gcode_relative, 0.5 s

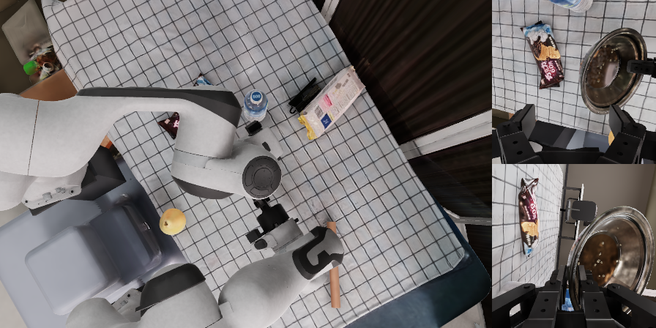R 439 -49 144, -4 100 -7, -12 7 99, 10. L 413 12 309, -9 32 -94, 6 -94 -33, 70. Camera 394 -125 1347, 5 8 -100, 87 -50 0

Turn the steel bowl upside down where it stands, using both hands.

T1 G91 G1 X-0.5 Y0.1 Z-0.2 A0.4 B-51.6 C3.5 S0.2
T2 G91 G1 X-79.1 Y47.9 Z-35.7 A-10.9 B12.7 C8.9 S84.6
